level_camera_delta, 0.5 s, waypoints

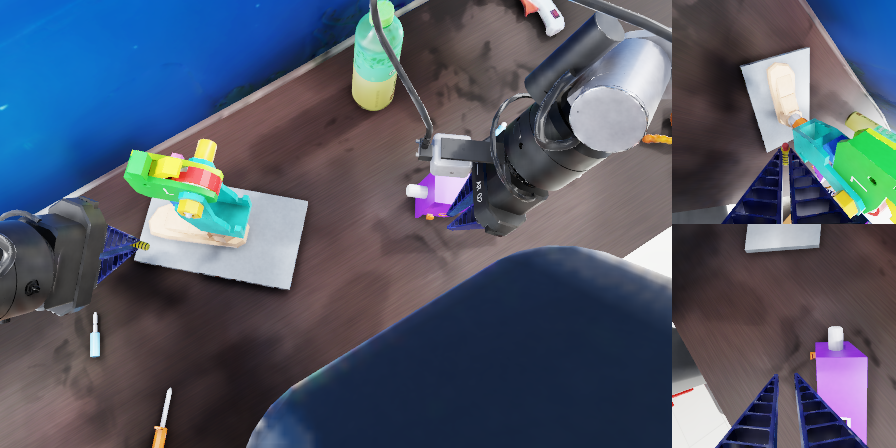R 149 785 246, -48 86 -17, 5 22 97, 18. L -240 721 195, 32 87 39, 25 -47 85, 8. Camera 878, 0 96 29, 100 0 0

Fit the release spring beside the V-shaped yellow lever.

R501500500500500500501 L455467525494499501492
